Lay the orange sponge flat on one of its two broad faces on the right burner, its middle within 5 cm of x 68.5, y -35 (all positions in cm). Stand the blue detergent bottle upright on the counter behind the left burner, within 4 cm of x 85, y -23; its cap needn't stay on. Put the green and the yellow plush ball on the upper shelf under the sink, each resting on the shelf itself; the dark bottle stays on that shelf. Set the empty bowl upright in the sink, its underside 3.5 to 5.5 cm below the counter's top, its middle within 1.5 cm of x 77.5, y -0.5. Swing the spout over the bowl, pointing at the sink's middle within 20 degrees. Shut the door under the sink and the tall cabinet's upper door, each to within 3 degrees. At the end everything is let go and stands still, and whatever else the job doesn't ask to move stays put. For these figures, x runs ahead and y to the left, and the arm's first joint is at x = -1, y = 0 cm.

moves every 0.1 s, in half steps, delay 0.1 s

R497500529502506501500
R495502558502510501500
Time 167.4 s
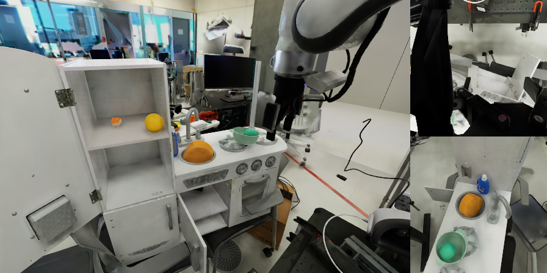C526 R552563371501600503426503433088e619465276

R492502587503516503494
R490502608503520503494
R487504615503520503500
R485504616503522503500
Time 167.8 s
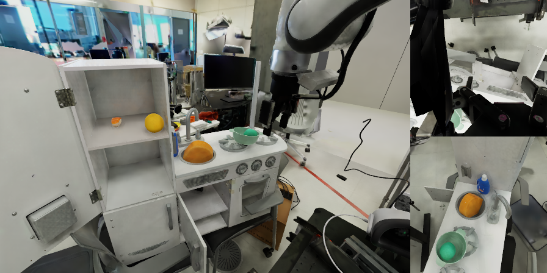C526 R552563381499600505422502438081e616465281

R480504617503522503500
R479504614503522503500
R479502614503522503494
R481502615503522503494
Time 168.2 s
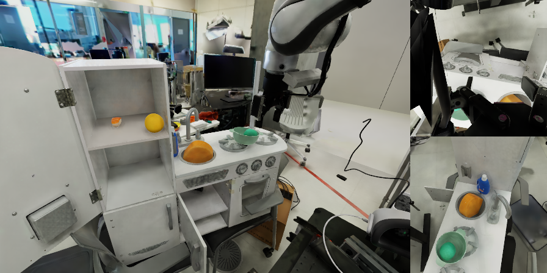C526 R550564398499600507415503447081e609467292

R480502617502522505495
R480502617502522505500
R480504617502522505500
R480504617502522505500
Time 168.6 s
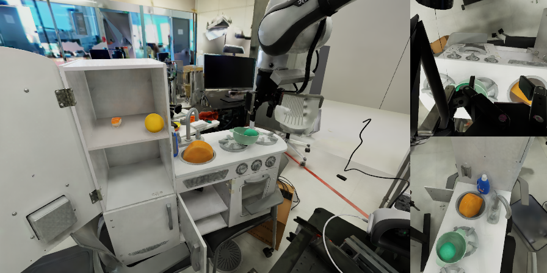C526 R549564411498600509411503454075e604469301

R481504615502522505493
R481504615501520503493
R483502609501520503495
R484502584499516502500
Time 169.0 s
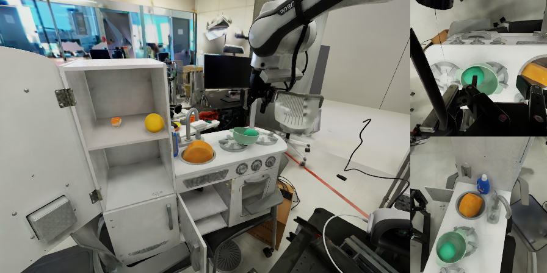C526 R547565428497599513407502464068e598475312

R488502570497514501500
R490500558497512503500
R490498552497512503500
R493498546497510501500
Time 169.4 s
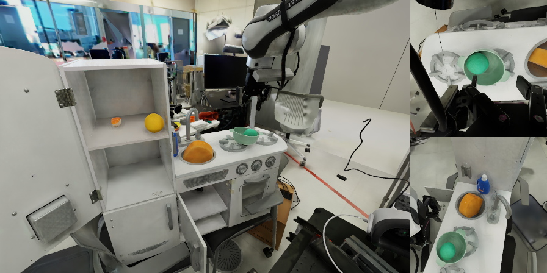C526 R546565436497599514405501468069e595479318

R494500538497510501500
R494500532497508501500
R495500528496508500500
R497500525496508500500
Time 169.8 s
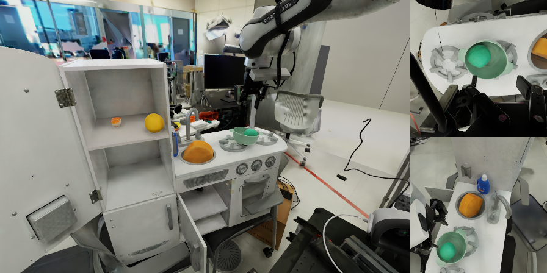C526 R545565441497599515404501472069e593482322

R497500525496506500500
R497500525497506503500
R498500516495506502500
R500500511496504500500
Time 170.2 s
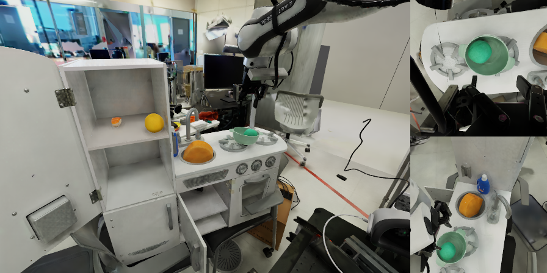C526 R545565445497599515404501474069e592484324

R500500506
hold
hold
hold
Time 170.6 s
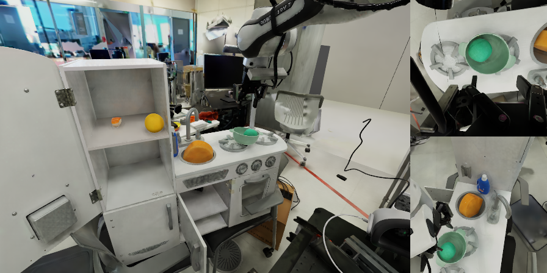C526 R545565445497599515403501474069e592484325

hold
hold
hold
hold
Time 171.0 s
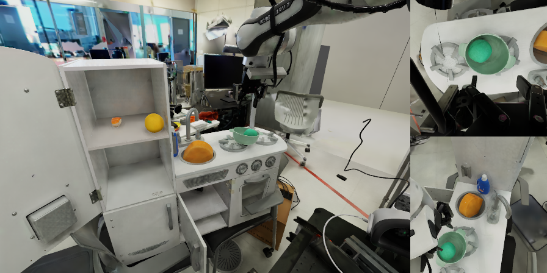C526 R545565446497599513403501475069e592485326

hold
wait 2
R501506498500490500500
R503514497498480499500
R507526498496466499500
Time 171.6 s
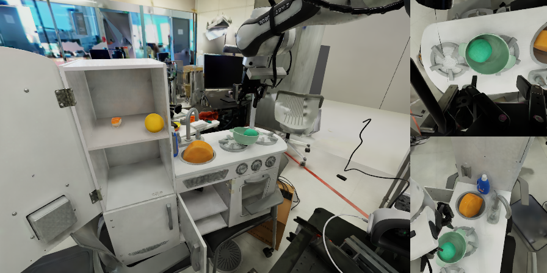C526 R545565446497599513404501473069e592486326

R510534497495454496500
R509540499495448496500
R507542498495444496500
R505540498495444496500
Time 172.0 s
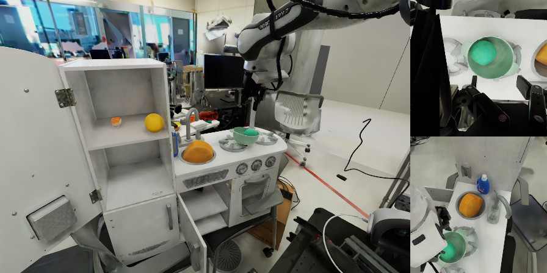C526 R546570446497599510410502455069e592487328

R504538500495442496500
R504536500495442496500
R506536502495442496500
R506536502495442496500
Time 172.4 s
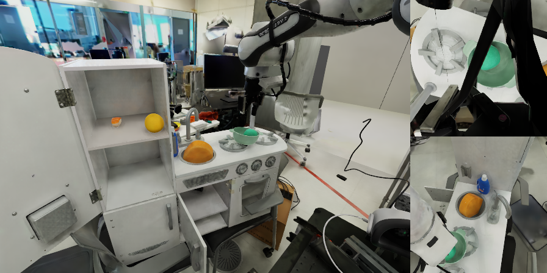C526 R548577445497600506428502431069e593489331

R507536503495442496500
R507536503496442494500
R509536505496442494500
R510544506498442493500
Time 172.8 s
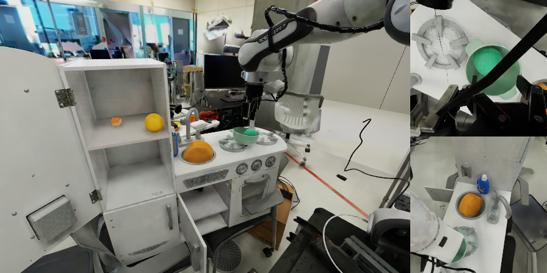C526 R549582445497600502446500416069e593491334

R510552506498442493500
R509558505500456494500
R505556508501470496500
R503548510503480497500
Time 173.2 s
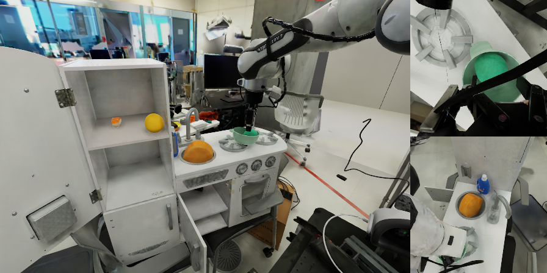C526 R550590444499600498467497406069e593495337

R499540513505486498500
R499532513507488498500
R498526512507490498500
R498522512507490498500
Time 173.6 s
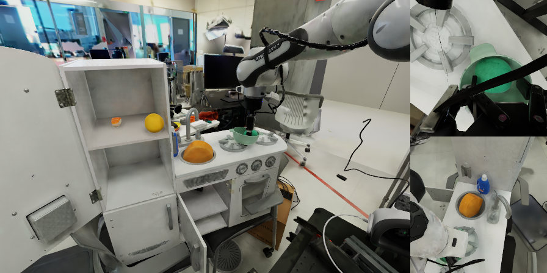C526 R550596444499600497470497405069e593497338

R498520510507490498500
R500520511507490498500
R500520511507492498500
R500516511507492498500
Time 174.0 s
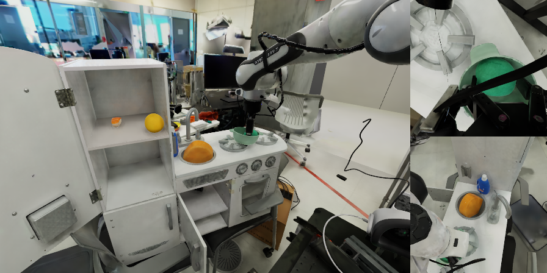C526 R550599445500600497472497404069e593498339

R501510509506492500500
R501506509506492500500
R499502508506492500500
R499502508506494500460
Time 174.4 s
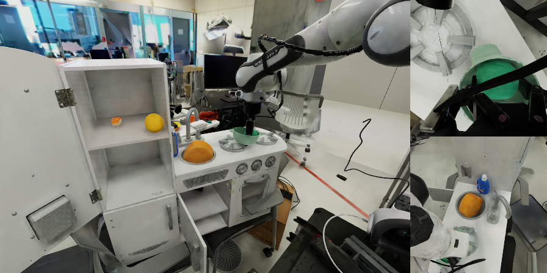C526 R550600445500600497472497404069e592499340

R497502507507494498460
R500502506505494498460
R502504501504496500460
R501504498502498501460
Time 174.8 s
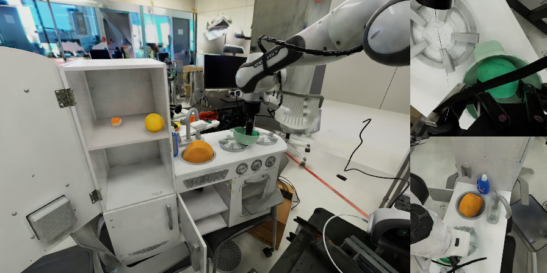C526 R550600446500600500474500403053e593499340

R504504495500500500460
R504500495500500500460
R502500494
R502498494
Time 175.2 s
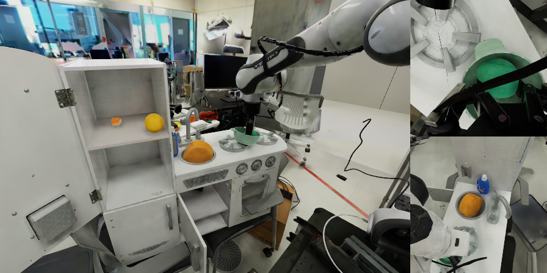C526 R550600447500600500475500403053e593499340

R500498494
R500498494
R500498494
R500498494
